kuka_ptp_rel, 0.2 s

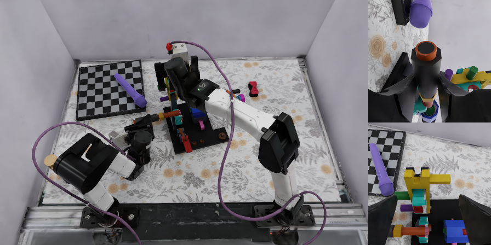R joints 48 116 106 -17 31 15, 444 67 254, 90 23 -38, 24 -97 0, 91. L joints -33 94 16 58 -42 -104, 353 184 96, 95 19 -25, 24 6 97, 30. Camera -181 24 963, 51 2 -86, 0 -100 -2

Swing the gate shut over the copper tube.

R: PTP_REL {A1 -0.66, A2 2.30, A3 2.35, A4 0.21, A5 -0.59, A6 -0.35}
R: GRIP(91.7)
L: GRIP(16.5)
